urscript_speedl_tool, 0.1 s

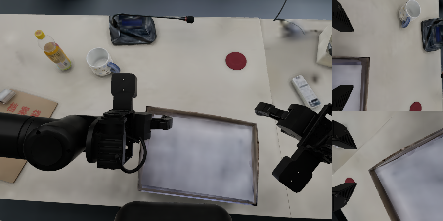R 269 580 178, 1 93 38, -82 -21 53, 75. L -82 601 193, 5 91 40, 100 -1 -9, 108. Camera 848, -3 94 34, 100 3 0

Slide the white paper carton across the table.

speedl(in_tool([0.153, 0.029, -0.002, 0.04, 0.02, -0.79]), a=5) # right
rq_move(78) # right
speedl(in_tool([-0.077, 0.030, 0.090, -0.09, 0.00, 0.16]), a=5) # left
rq_move(1) # left
